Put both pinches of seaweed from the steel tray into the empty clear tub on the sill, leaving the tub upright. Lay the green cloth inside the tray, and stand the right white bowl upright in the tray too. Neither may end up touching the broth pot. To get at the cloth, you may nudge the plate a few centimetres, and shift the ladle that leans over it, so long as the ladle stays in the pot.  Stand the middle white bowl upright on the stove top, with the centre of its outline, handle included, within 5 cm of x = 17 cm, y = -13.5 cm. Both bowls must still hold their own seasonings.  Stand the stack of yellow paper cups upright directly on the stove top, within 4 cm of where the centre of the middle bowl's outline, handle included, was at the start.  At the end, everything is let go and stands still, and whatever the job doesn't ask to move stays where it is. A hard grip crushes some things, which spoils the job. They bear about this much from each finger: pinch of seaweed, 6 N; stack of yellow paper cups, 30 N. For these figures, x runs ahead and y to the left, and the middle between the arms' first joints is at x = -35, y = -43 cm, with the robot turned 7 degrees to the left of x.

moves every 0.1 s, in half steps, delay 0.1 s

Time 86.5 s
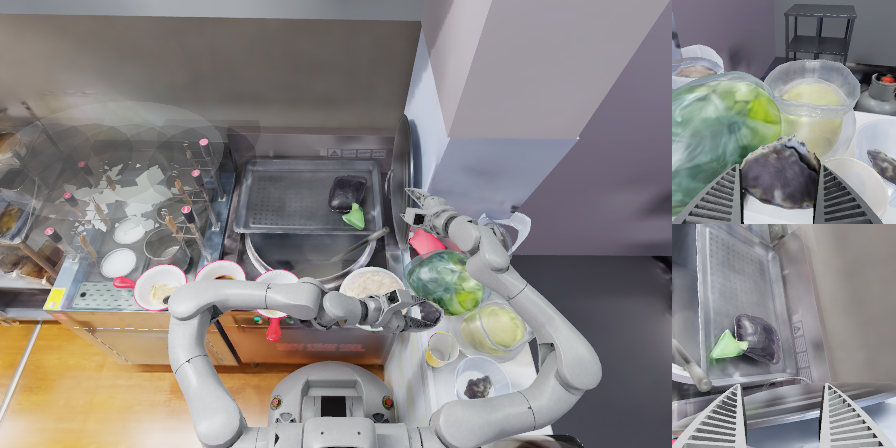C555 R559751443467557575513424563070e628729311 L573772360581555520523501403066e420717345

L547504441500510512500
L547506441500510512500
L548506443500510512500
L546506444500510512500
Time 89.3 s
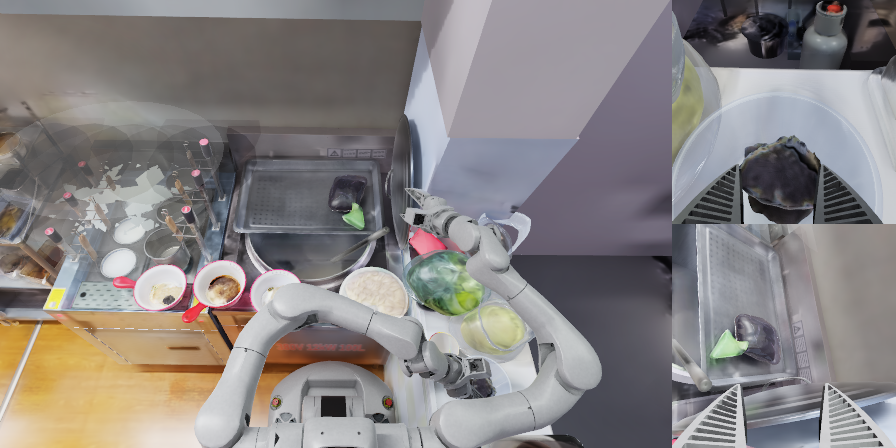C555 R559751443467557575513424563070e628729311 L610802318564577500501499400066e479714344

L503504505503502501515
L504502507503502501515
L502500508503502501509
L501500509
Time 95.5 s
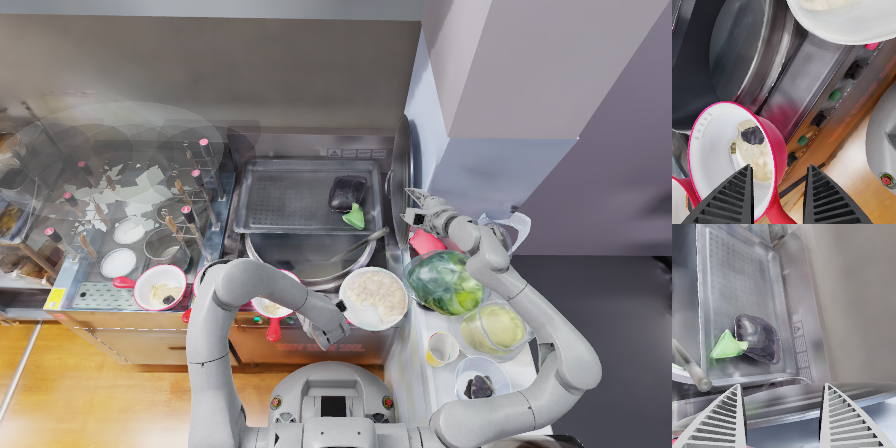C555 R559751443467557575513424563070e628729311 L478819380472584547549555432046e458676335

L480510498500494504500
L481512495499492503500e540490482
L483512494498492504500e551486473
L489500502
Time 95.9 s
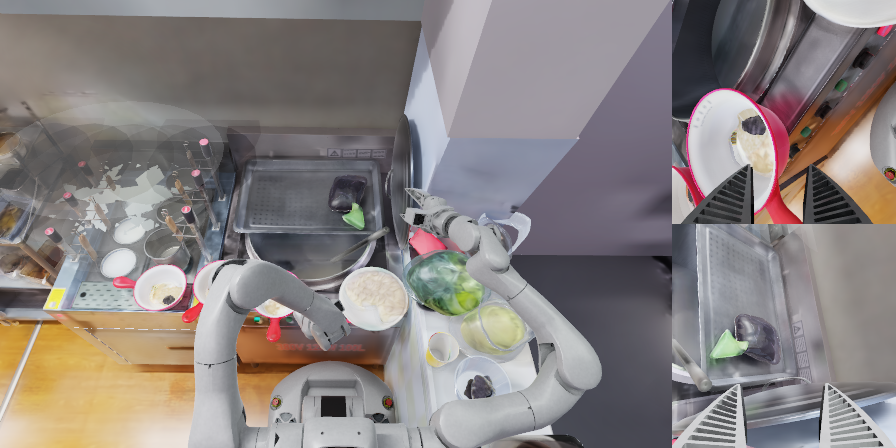C555 R559751443467557575513424563070e628729311 L475822380468583546550556434046e465676333

L488502500
L486506496499494503500e538494478
L487508494499494503500e548494475
L491500501
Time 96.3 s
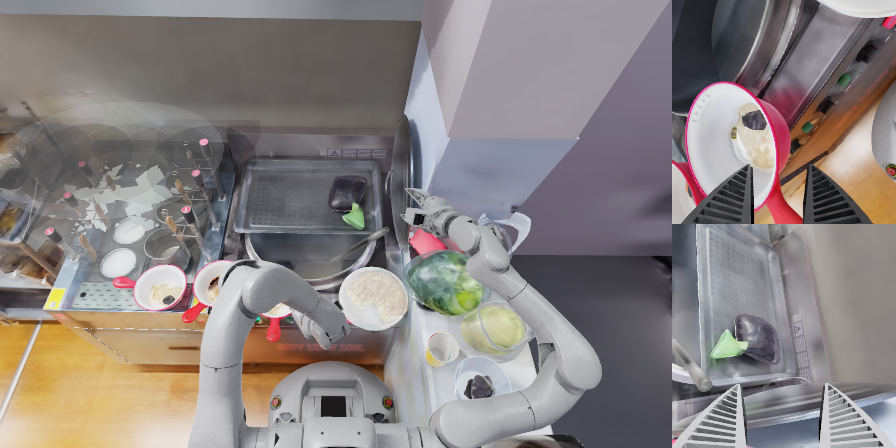C555 R559751443467557575513424563070e628729311 L473823380466583545550556435046e470675330

L493498500
L494500494
L494500494
L494500494
L494500494
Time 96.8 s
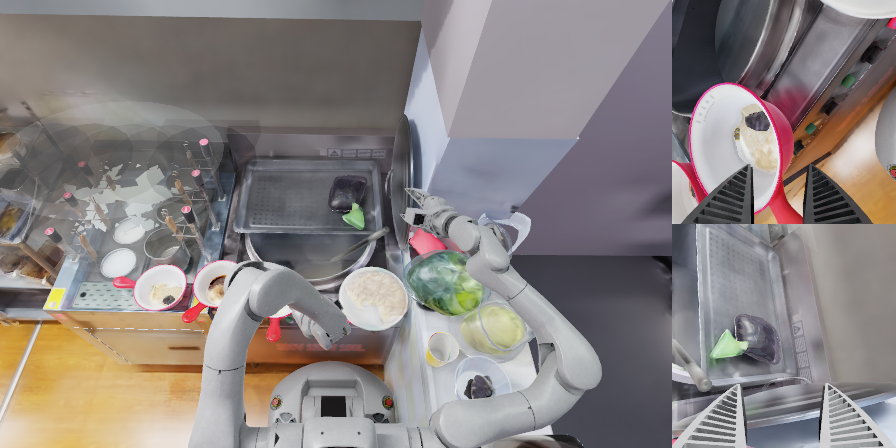C555 R559751443467557575513424563070e628729311 L473823381465582546550557435046e473674328

L495500496
L498502497
L498502497
hold
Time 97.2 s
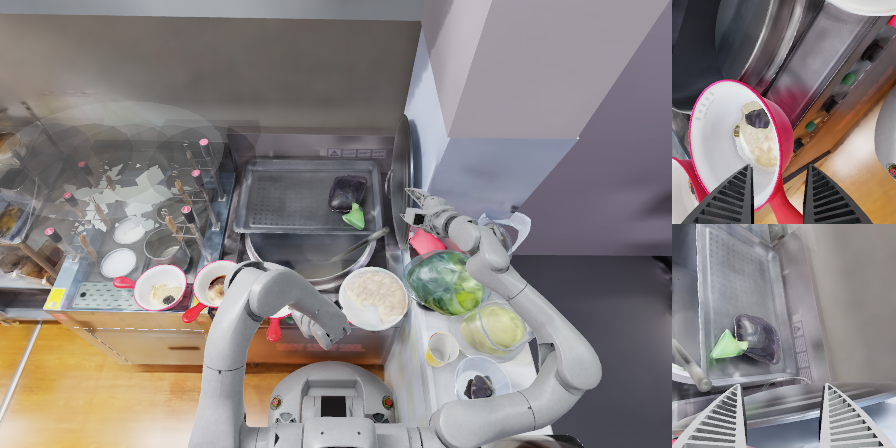C555 R559751443467557575513424563070e628729311 L472823380465582545551557436046e473674328

hold
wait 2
L493520511
L485540522
L487554533
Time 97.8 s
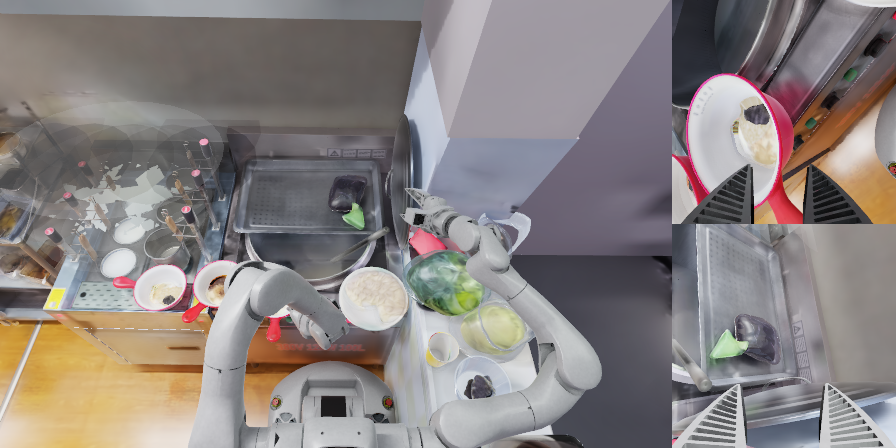C555 R559751443467557575513424563070e628729311 L470825381464582544552557436046e474676330

L486562536
L486564536
L493542525
L501522513
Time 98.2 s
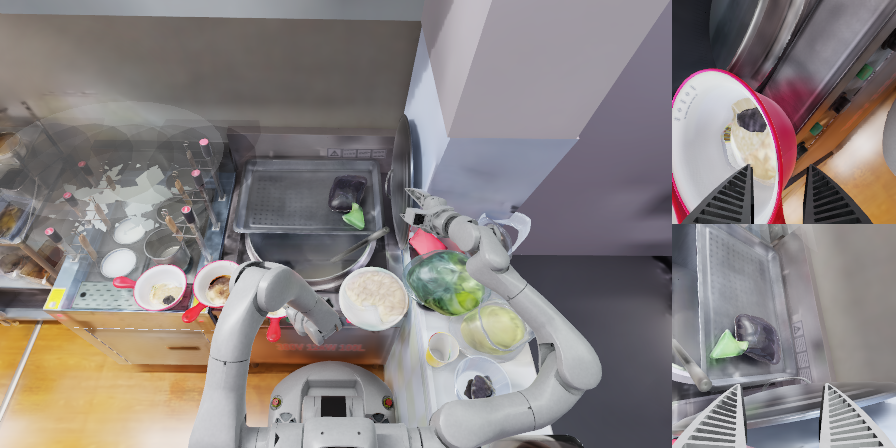C555 R559751443467557575513424563070e628729311 L466836387464582544552557436046e474685335

L506508510500502500490
L507502508500502500490
L506500506501504502481
L505500504500504500481
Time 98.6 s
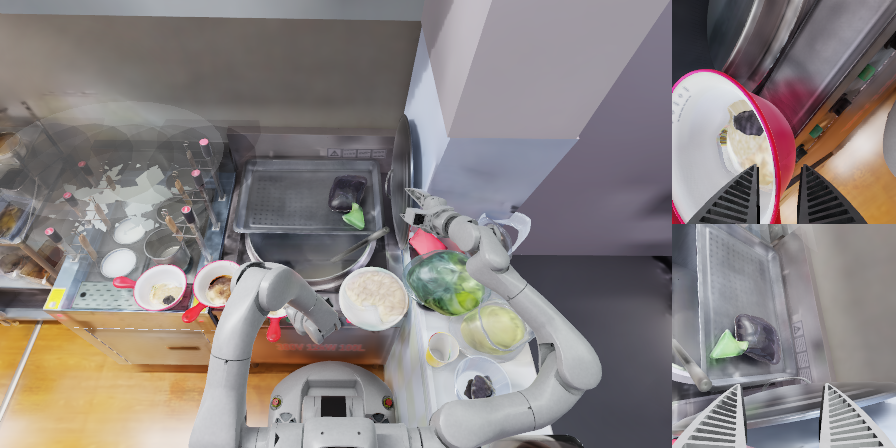C555 R559751443467557575513424563070e628729311 L466838388464582544552557436031e474687336

L505500504502502499482
L503500505502502499487
L502500503500502500489
L504500502500502500491
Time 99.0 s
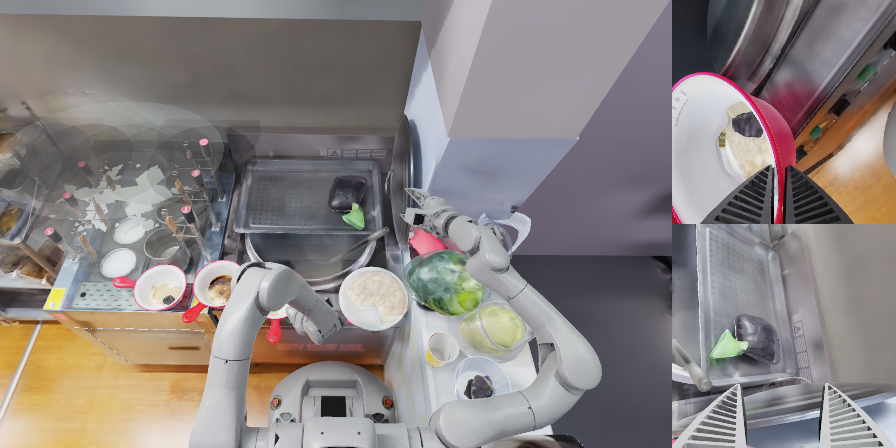C555 R559751443467557575513424563070e628729311 L466838388464582544552557436009e474687336

L502498503501502502495
L502498503502500499495
L501466506502500499495
L500434507
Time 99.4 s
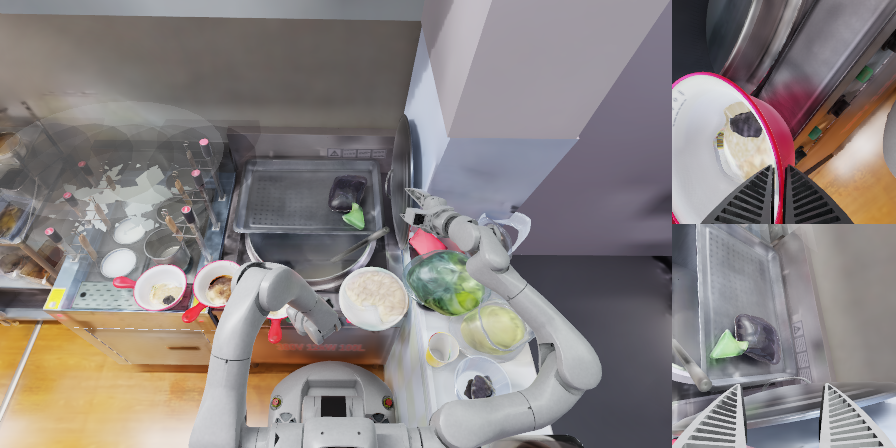C555 R559751443467557575513424563070e628729311 L467837388465582545551557436009e474686336

L500412512
L497404511
L494440506
L494478501
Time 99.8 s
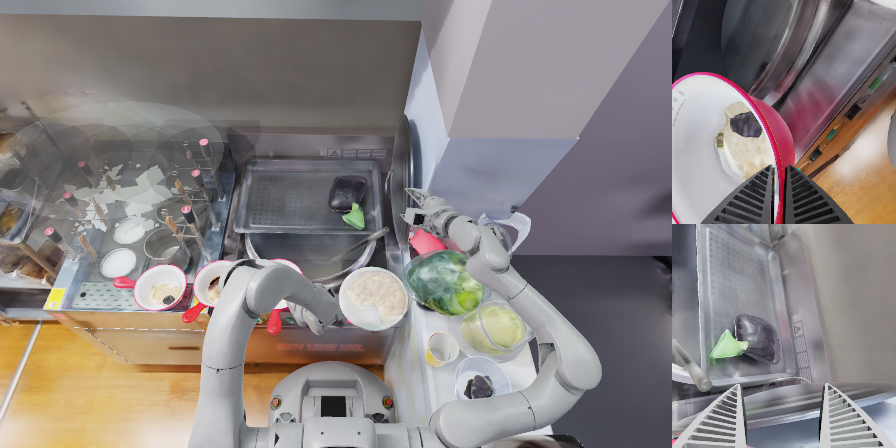C555 R559751443467557575513424563070e628729311 L467822391465582546550557436009e471675330

L495498491
L495500491
L496500493
L498500492
L497500495
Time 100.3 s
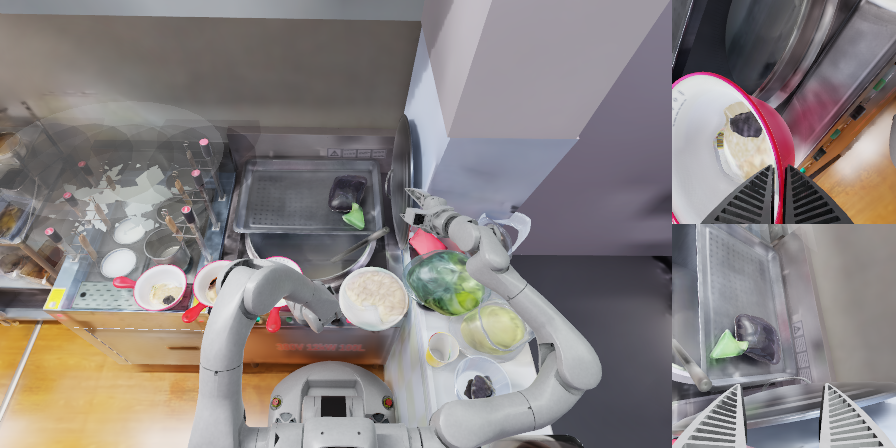C555 R559751443467557575513424563070e628729311 L467821391465582546551557436009e470674329

hold
hold
L498488508
L497474518
L495450551500504500492
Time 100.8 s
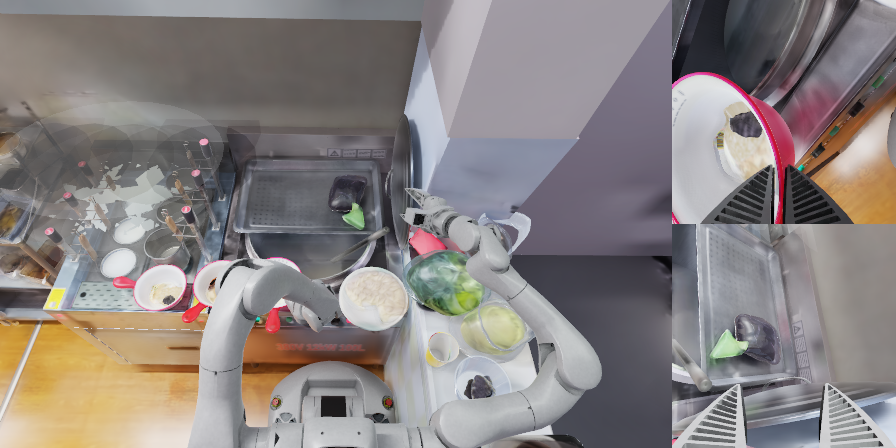C555 R559751443467557575513424563070e628729311 L466819391465582544551557436009e470673328

L495436576501508502492
L491440588505510501492
L488456580504512500492
L489474578503516501492
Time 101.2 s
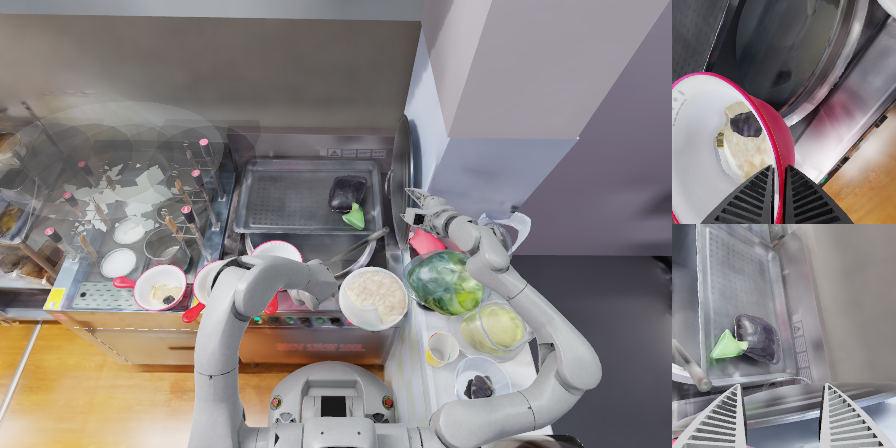C555 R559751443467557575513424563070e628729311 L465810403467583546548556433009e467670327

L489484582503518501492
L489492578500518500492e463516524
L488496576500520500492e460518527
L488500576500520500492
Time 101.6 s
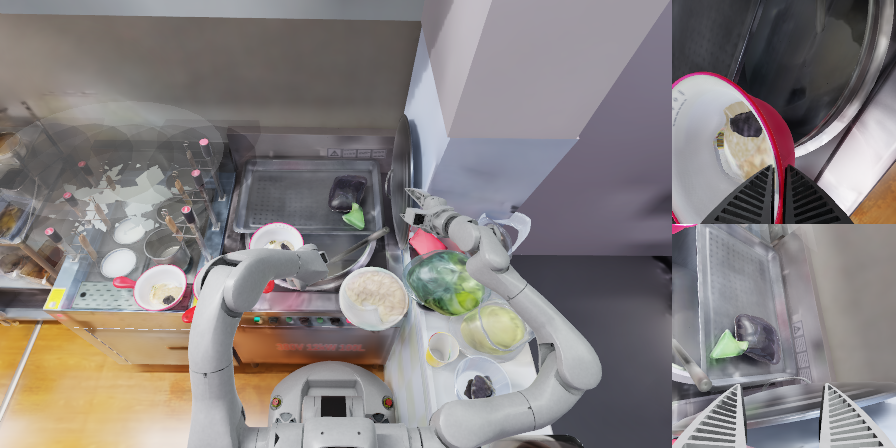C555 R559751443467557575513424563070e628729311 L464807418473582550539557427009e462671330

L488502576501520502492
L490502579503520501492
L492504578502520499492
L492502578502520499492e472526523
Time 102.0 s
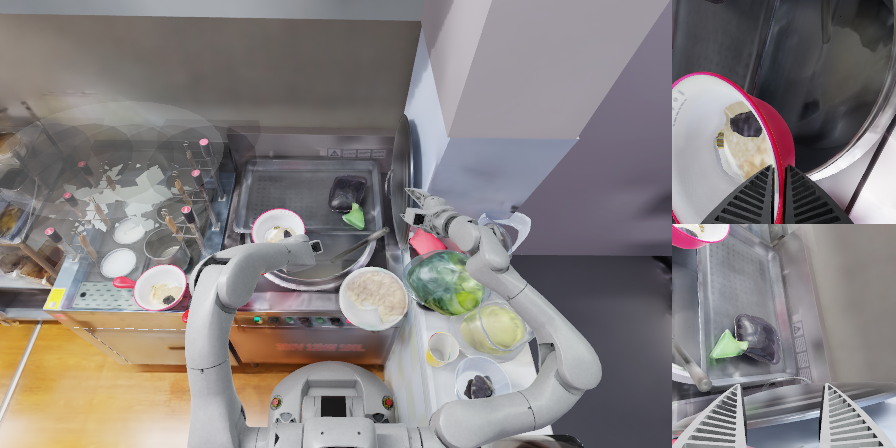C555 R559751443467557575513424563070e628729311 L461807433480582553528557423009e457675334

L492500578502522499492e472530523
L491504577502520499492
L491504577502520499492
L494502577500522500492
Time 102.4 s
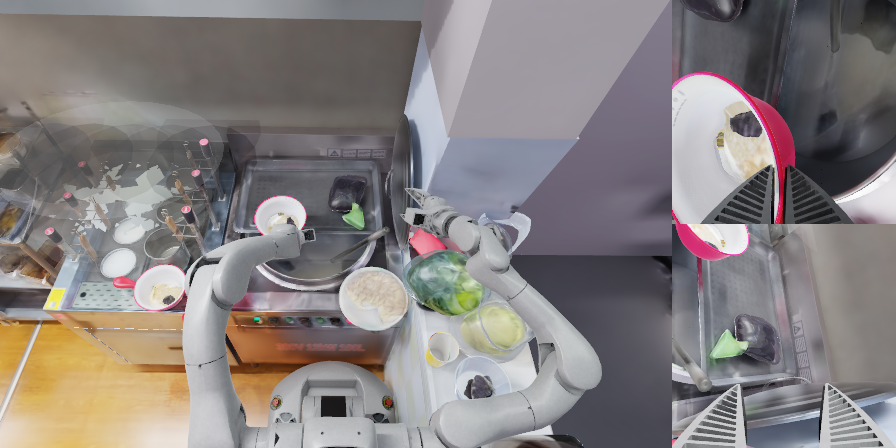C555 R559751443467557575513424563070e628729311 L459807448489582556517557419009e453681338

L491502577501522502492
L492502578503522501492e476550527
L493516573502520499492e477564532
L487532570500516500492
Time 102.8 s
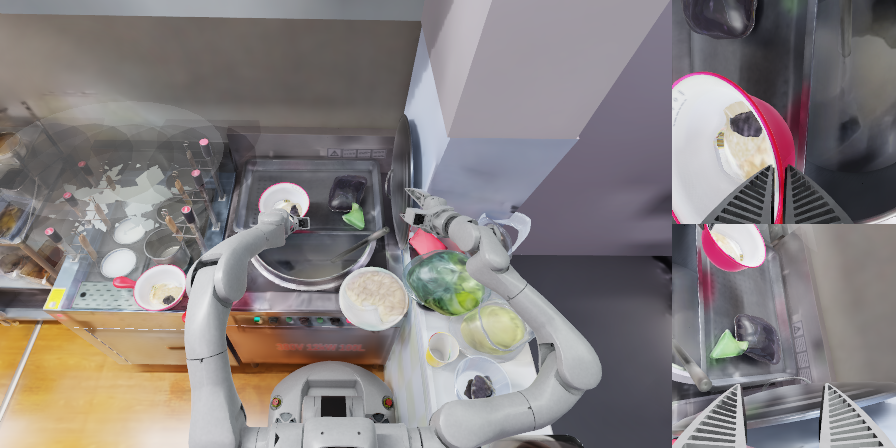C555 R559751443467557575513424563070e628729311 L458807463497582557505557418009e451689343

L490536559501516502492
L496544537501510502492
L499550514
L501546506
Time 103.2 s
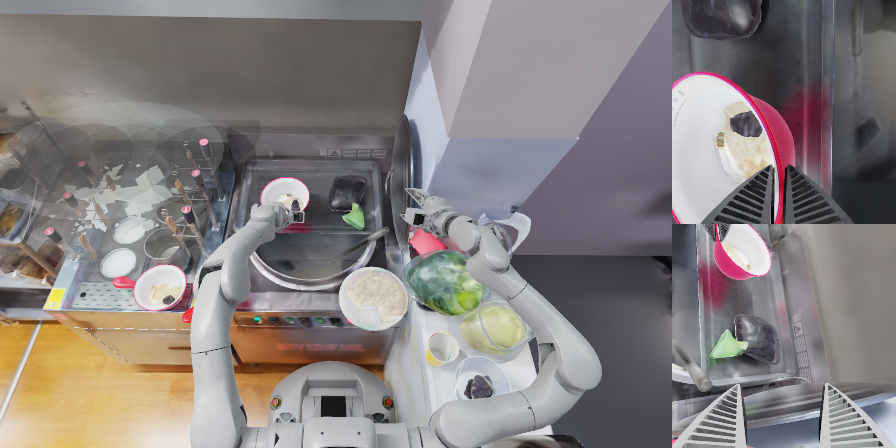C555 R559751443467557575513424563070e628729311 L457814472502582557500557418009e451702348

L502534508
L502524508e494526506
L502520508e493520504
L489520504
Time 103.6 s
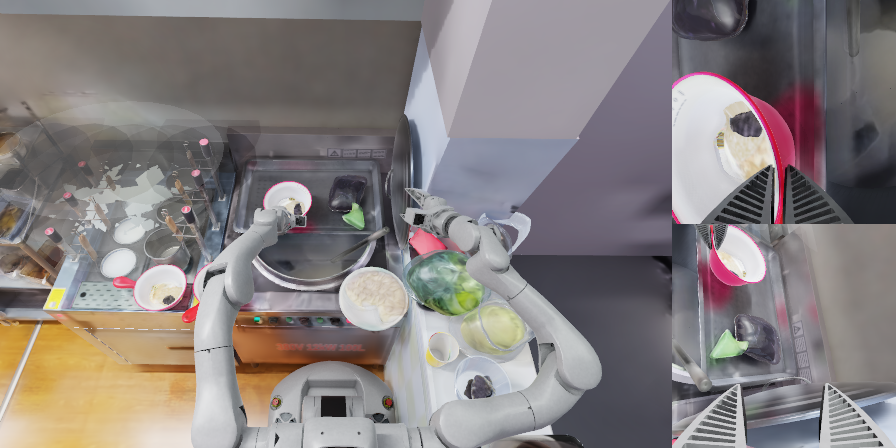C555 R559751443467557575513424563070e628729311 L458820473503582557499557418009e451707349

L490516503
L498510504
L499506505
L501506506
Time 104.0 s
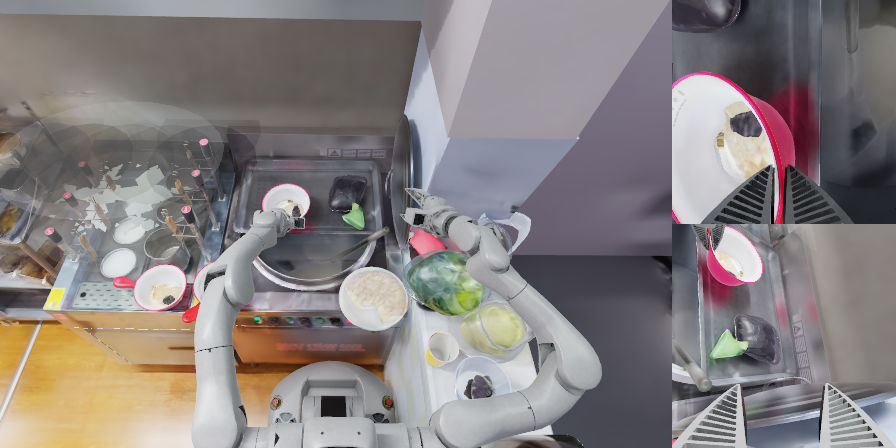C555 R559751443467557575513424563070e628729311 L457823473502582557499557418009e451710350

L500508504
L502508503
L500504504501502502535
L500500504501502502535
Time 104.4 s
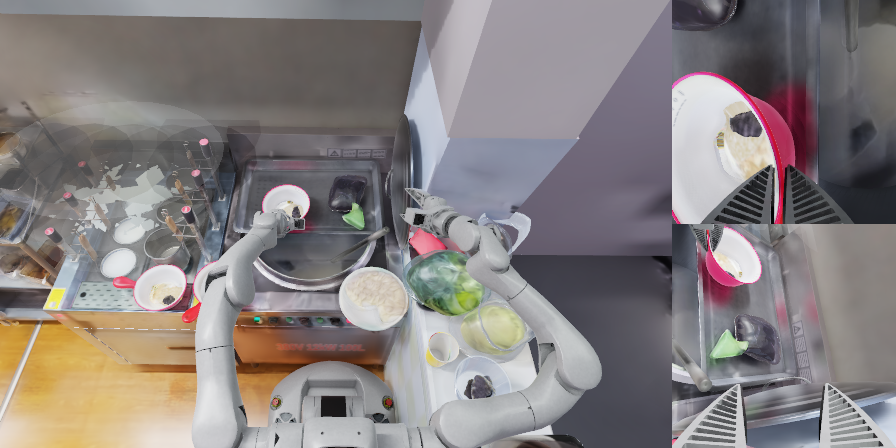C555 R559751443467557575513424563070e628729311 L457824473502582557500557418013e451711350

L502500503501502502526
L503502501
hold
hold
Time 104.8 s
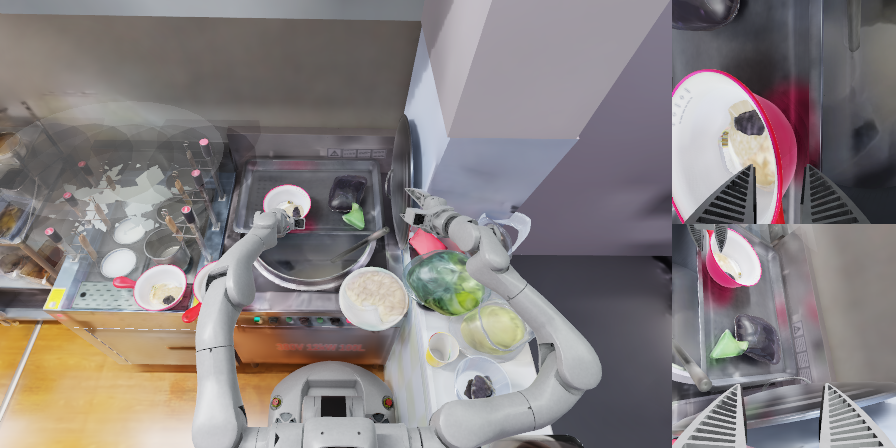C555 R559751443467557575513424563070e628729311 L457824474502582557499557418042e451712350

hold
hold
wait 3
L501482486
L500462472
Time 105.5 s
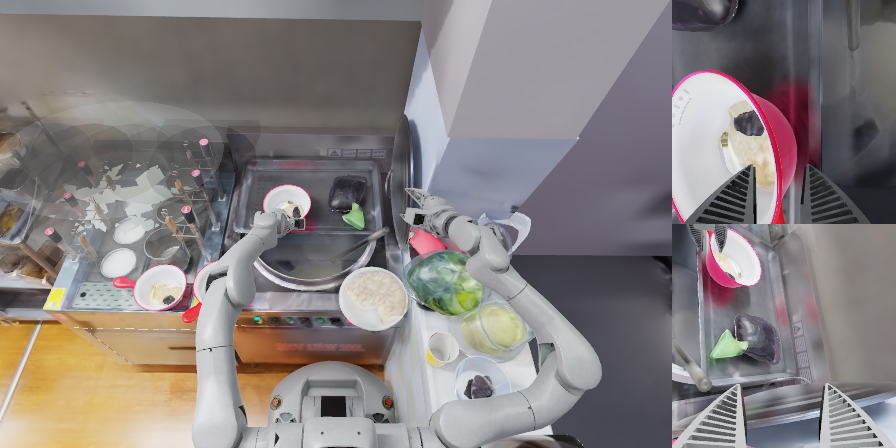C555 R559751443467557575513424563070e628729311 L457824473502582557498557418042e451710350

L487434457500496500500
L481418442500492500500
L472434435499480498500
L463458436499472498500
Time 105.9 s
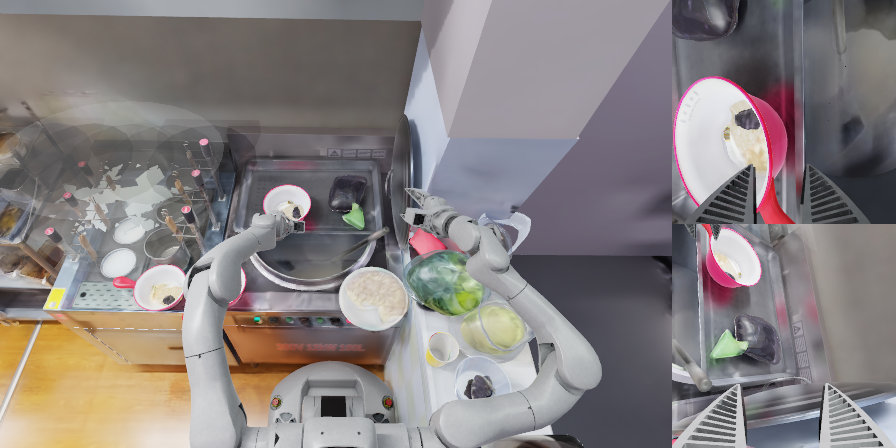C555 R559751443467557575513424563070e628729311 L456814463500582557500557418042e445695345

L463476436499472498500e466452473
L463482436499470498500e465464479
L454490432496468498500
L456494431495468499500
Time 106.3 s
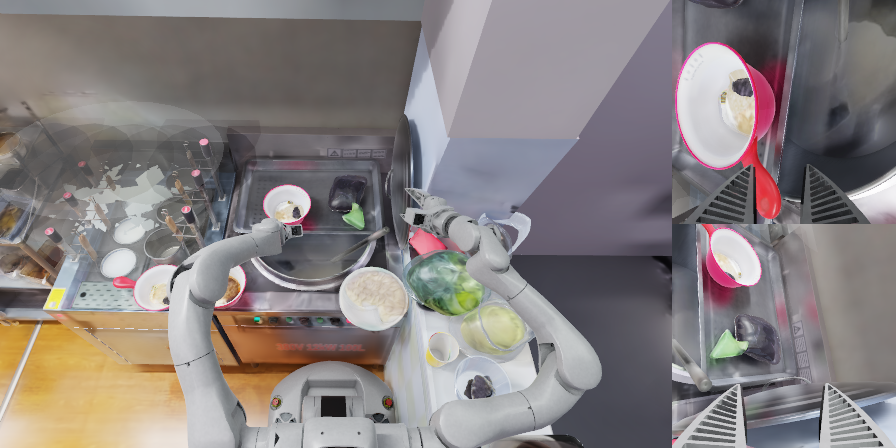C555 R559751443467557575513424563070e628729311 L450809451490582556516557419042e440685340

L458492432496468498500
L460492431496468498500
L459492429496468498500
L460492431497468499500
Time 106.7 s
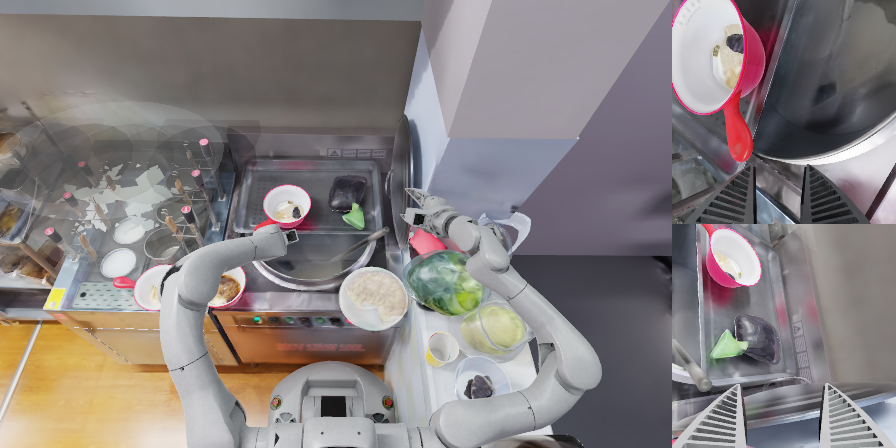C555 R559751443467557575513424563070e628729311 L442808438479584551534555424042e436681337

L459494429495468499500e467496491
L462494430495468499500e467498491
L456502424495468499500
L463508424495472499500
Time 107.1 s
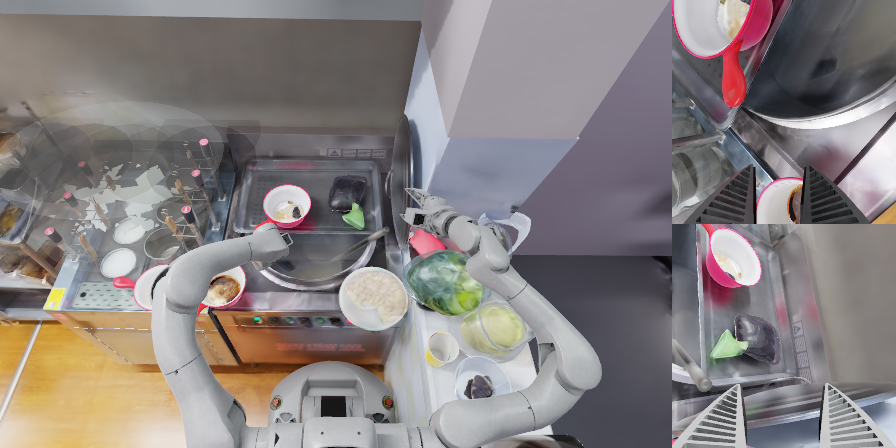C555 R559751443467557575513424563070e628729311 L435806426469584544550554432042e431679335

L467510427496476498500
L467512427496478498500
L476524431496482498500
L484534436499488498500
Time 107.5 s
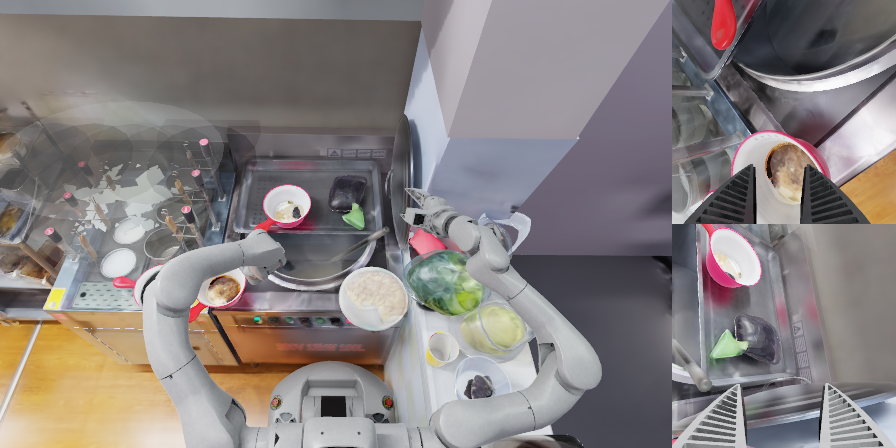C555 R559751443467557575513424563070e628729311 L428808412463585537560552440042e427678333

L488536438499492498500
L493524456498494497500
L496522465498496497500
L496526465
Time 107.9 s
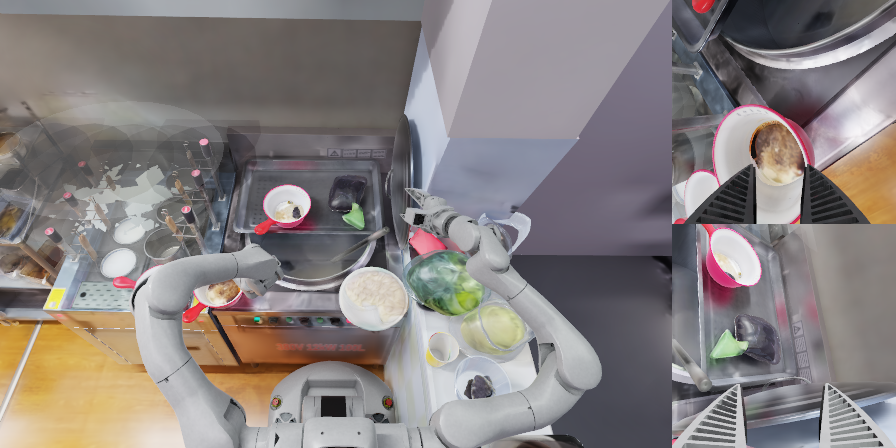C555 R559751443467557575513424563070e628729311 L425814403462585536563553443042e424679332

L497526463
L497524467e505498501
L499522470e513494502
L504512479
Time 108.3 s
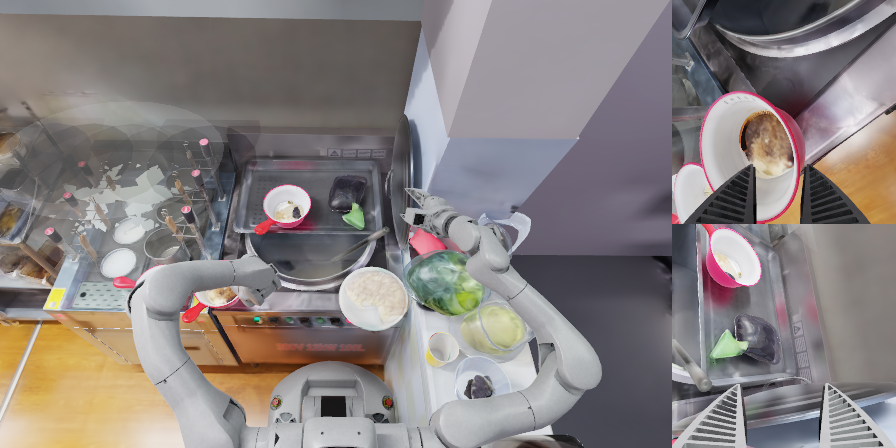C555 R559751443467557575513424563070e628729311 L424818399462585536563553443042e422680332

L501510481
L498510480
L499510482e512494500
L499510482e517492502
